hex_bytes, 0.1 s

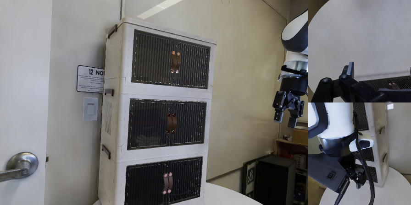R 445 75 639, -19 98 -5, -86 -19 -47, 87. Camera 529, 0 3 100, 100 -6 0

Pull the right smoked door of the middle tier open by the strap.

79E8578207FF7CE7DD1E0
